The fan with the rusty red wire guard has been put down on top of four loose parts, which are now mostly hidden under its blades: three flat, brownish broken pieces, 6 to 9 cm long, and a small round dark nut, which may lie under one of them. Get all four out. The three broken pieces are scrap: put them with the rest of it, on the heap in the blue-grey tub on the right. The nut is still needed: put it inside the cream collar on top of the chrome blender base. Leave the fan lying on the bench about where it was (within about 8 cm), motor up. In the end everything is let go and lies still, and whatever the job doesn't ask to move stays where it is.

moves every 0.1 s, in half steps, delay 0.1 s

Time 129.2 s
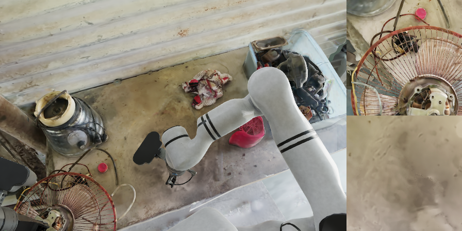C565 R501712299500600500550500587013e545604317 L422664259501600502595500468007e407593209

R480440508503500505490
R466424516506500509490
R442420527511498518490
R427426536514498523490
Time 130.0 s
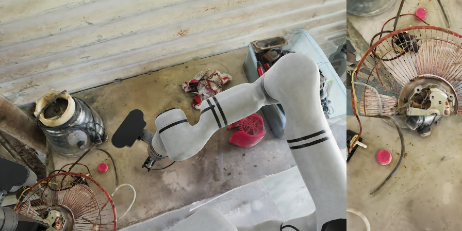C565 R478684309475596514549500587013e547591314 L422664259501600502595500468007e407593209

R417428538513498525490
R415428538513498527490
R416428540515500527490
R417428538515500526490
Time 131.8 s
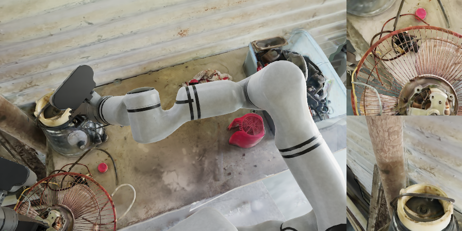C565 R429653331435567534546500589013e537591309 L422664259501600502595500468007e407593209

R453526523
R458526518501500504490
R454526515501500506490
R462530515
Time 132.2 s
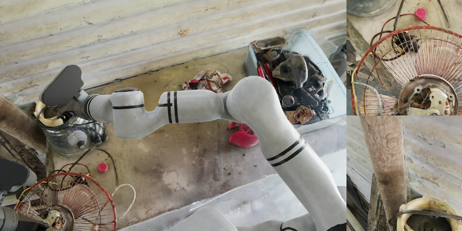C565 R419657337432564535546500589013e529599306 L422664259501600502595500468007e407593209

R471530511
R474526505
R476526505
R481520504
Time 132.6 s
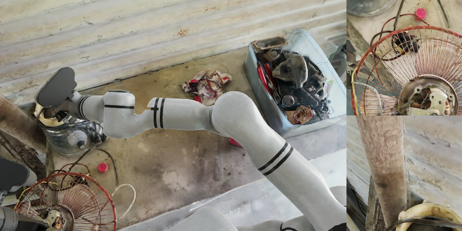C565 R414663339432564536546500589013e524605302 L422664259501600502595500468007e407593209

R487516502
R488512500
R489510502
R492506500500500502514
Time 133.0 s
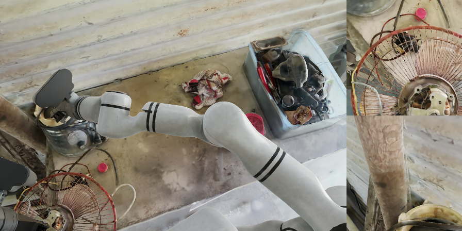C565 R412665340432564536546500589013e521608299 L422664259501600502595500468007e407593209

R496502499500500502510
R500500500500500500507
hold
hold
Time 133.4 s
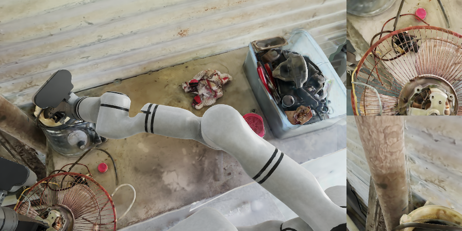C565 R412666340432564535547501589023e521608299 L422664259501600502595500468007e407593209

hold
R518478491499500496500
R537458481497500493500
R560440475498498491500
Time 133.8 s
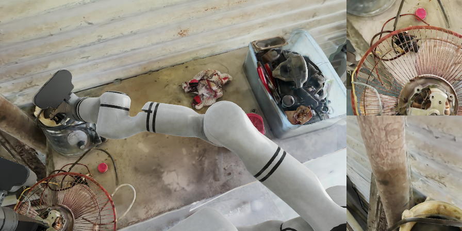C565 R415662337434567534547501588023e524604301 L422664259501600502595500468007e407593209

R580438469498498489500
R567452481499500494500
R545470491501502496500
R532486494499502496500
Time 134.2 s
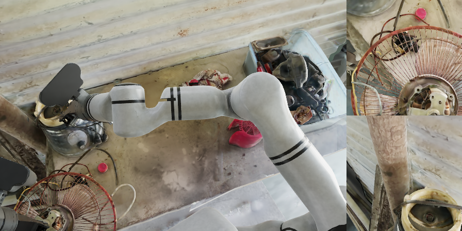C565 R428654331437571532546501589023e533593307 L422664259501600502595500468007e407593209

R522488492
R518488491498500498500
R516492493
R513492495
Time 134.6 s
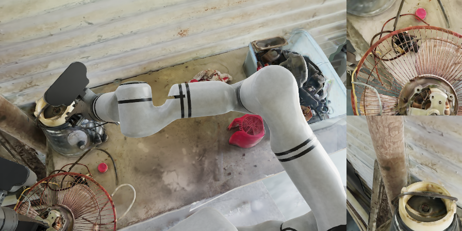C565 R432652330438572532547501588023e536590308 L422664259501600502595500468007e407593209

R512492492
R513492496500500498500
R513492496
R507496495
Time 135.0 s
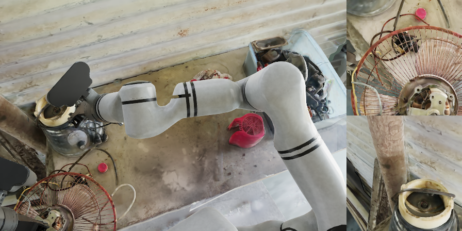C565 R434650329439573532547500589023e537589308 L422664259501600502595500468007e407593209

hold
hold
hold
R529498510498504500500 L516500511500498500494
R557498520498510498500 L534502521500496500494
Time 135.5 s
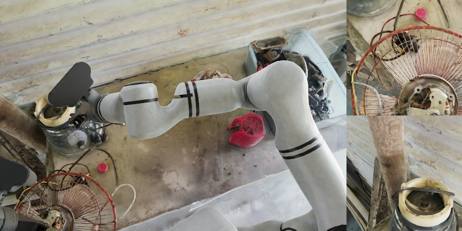C565 R436650328439573531547501588023e540588309 L422664260501600501595500470007e407593211

R546498524500510498500 L529500520
R545498521502508500507 L536500524500498500494
R559500522500510500507 L547502530500492502494
R571500531500512498500 L559502541502496500494
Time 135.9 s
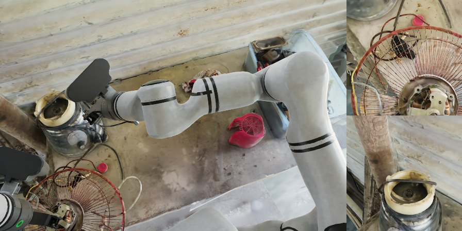C565 R447650332442573535553501585028e547585311 L430665265500600501597500474007e408594218

R571498531500512498505 L561502543502496498494
R570498528500512498505 L561502541500496500494
R570498528500512498500 L563500543500496500494
R545500519500508498500 L543500531
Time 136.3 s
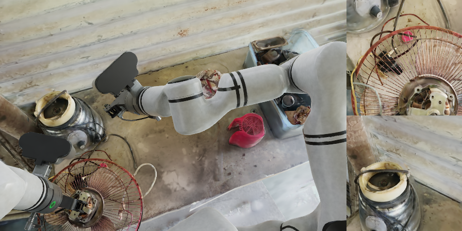C565 R461650337446574540560501580033e557582313 L442665273501600501598500480007e411594230

R545500521500510500505 L541500529502498500494
R559500520500510500505 L549502532500490502494
R570500528500512498500 L563502541500494500494
R545498519500508498500 L545500529
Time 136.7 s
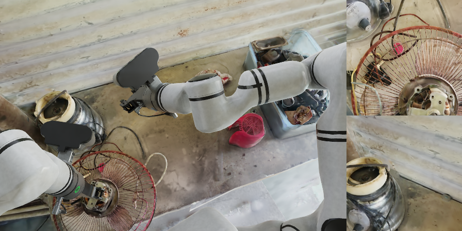C565 R472650341449574543566501575038e565580313 L452665279500600501599500485007e416594240

R544498517500508500505 L541500529500498500494
R558498518500510500505 L548504534500492502494
R570500526500514498500 L563502541502492500494
R545498517500508500500 L545500528
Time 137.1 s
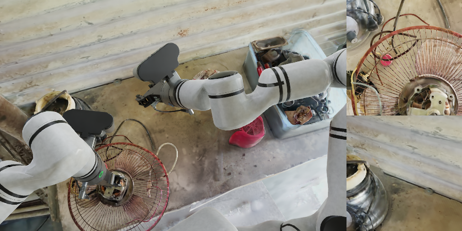C565 R483649344453575547571500571042e573578313 L462666286500600502600500490007e423594249

R544500517498508500500 L542502527500498500494
R557500520498510500500 L548504534500492502494
R569500524500512498500 L565502542500492500494
R544498515500508500500 L545500528
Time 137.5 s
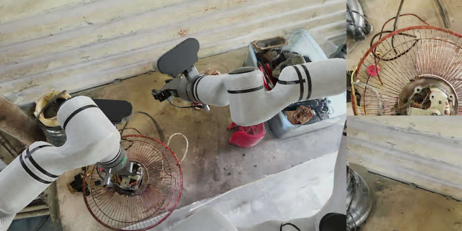C565 R494649348457575549575500566042e581577311 L472666293500600502600500495007e432593257

R544498515498508500509 L542504525500496500494
R558498518498510500509 L547508532500492502494
R571500524500514500505 L563508541502494500494
R544500517500510500500 L543506527e546512526
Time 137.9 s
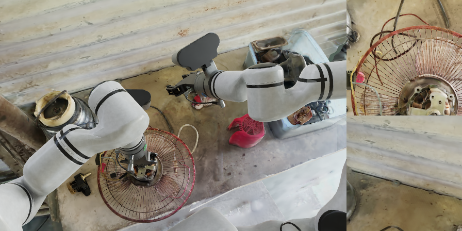C565 R504649352460576552580501561051e589575307 L482667299500600502600500500007e442594263

R544500517500508500505 L538516522500498502494e544518523
R557500520498510500505 L542526527
R573500525498514498500 L558530534
R546498515500510500500 L542520523500500500494
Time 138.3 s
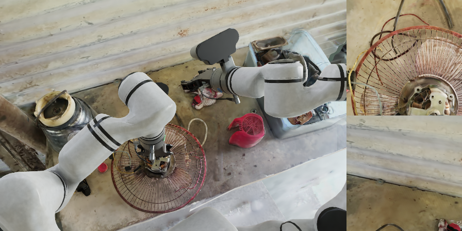C565 R515649356464576554584500555055e596574303 L491671305500600502600500501007e452597268

R546500515500508500500 L529522516
R560500518498510500500 L527530520
R573502523498514498500 L534534525
R569500524500514500507 L527538516
